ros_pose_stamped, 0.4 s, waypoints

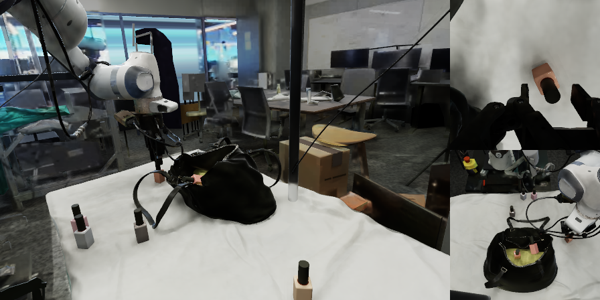R 579 376 84, -1 1 -100, 0 100 1, 50. Camera 322 -468 395, 51 80 -32, 83 -55 -5
pose: {position: {x: 0.5786, y: 0.3759, z: 0.0839}, orientation: {x: -0.002, y: -1.000, z: -0.005, w: 0.003}}
gripper: {position: 0.0498}

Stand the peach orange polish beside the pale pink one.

pose: {position: {x: 0.5815, y: 0.3779, z: 0.0703}, orientation: {x: 0.003, y: -1.000, z: -0.001, w: 0.000}}
gripper: {position: 0.0497}
